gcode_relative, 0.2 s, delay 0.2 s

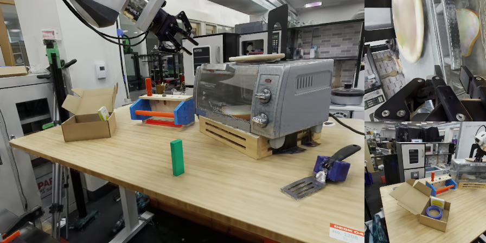R 641 -85 310, 56 -54 -63, -42 46 -78, 27. Camera -25 -445 296, 81 51 -29, 51 -86 -7

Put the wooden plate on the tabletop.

G91 G1 X11.1 Y-16.8 Z-6.1 A0.0 B0.1 C-0.2 S27.7
